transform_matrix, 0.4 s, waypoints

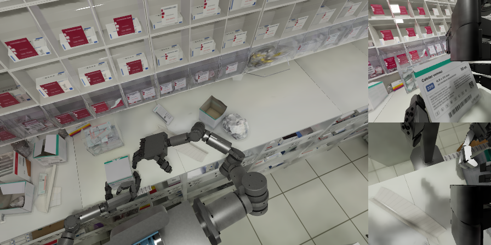R 396 -156 146, -27 -24 -93, -90 -29 34, 162, tips -101 2 163, -212 -170 119, -192 -197 120, -51 -80 42, -35 -101 41. L 435 85 81, 100 -4 4, -6 -93 36, 113, tips -104 20 158, -174 157 132, -142 170 142, -47 84 41, -29 104 40. Camera -79 -64 1305, 48 -24 -85, -45 -89 0
right matrix: 0.353 -0.896 -0.271 0.396 -0.926 -0.292 -0.241 -0.156 0.137 0.336 -0.932 0.146; gripper: 0.162; thumb: -0.101 0.002 0.163; index: -0.212 -0.170 0.119; middle: -0.192 -0.197 0.120; ring: -0.051 -0.080 0.042; little: -0.035 -0.101 0.041
left matrix: -0.020 -0.056 0.998 0.435 0.364 -0.930 -0.045 0.085 0.931 0.362 0.039 0.081; gripper: 0.113; thumb: -0.104 0.020 0.158; index: -0.174 0.157 0.132; middle: -0.142 0.170 0.142; ring: -0.047 0.084 0.041; little: -0.029 0.104 0.040

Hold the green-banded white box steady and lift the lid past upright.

right matrix: 0.351 -0.897 -0.267 0.396 -0.926 -0.290 -0.241 -0.152 0.139 0.332 -0.933 0.145; little: -0.035 -0.101 0.040
left gripper: 0.105; thumb: -0.103 0.019 0.158
